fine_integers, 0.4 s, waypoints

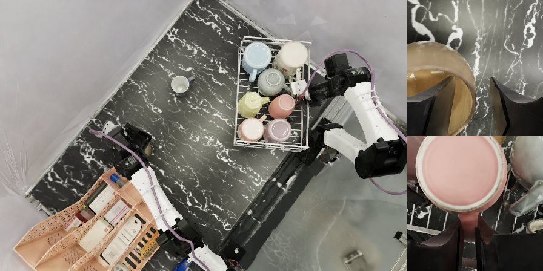R 170 -339 102, 46 50 -73, 73 -68 -1, 12. L 540 118 68, 49 -24 -84, 6 -95 31, 39. Camera 278 68 1057, 9 -10 -99, -78 -62 0
17004,-33873,10179,-24502,-10625,-9687,1223,54048,11774,6838,27537,1947,7146,3870

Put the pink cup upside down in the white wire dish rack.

16999,-33878,10174,-24505,-10627,-9681,4100,53854,11885,6812,27624,1840,6976,0
